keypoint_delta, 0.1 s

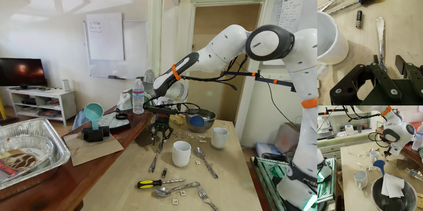R 14 455 668, -14 83 -54, -97 0 25, 40. Camera 516, 1 34 94, 100 -3 0

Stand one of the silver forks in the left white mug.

R498518489506502500497502501
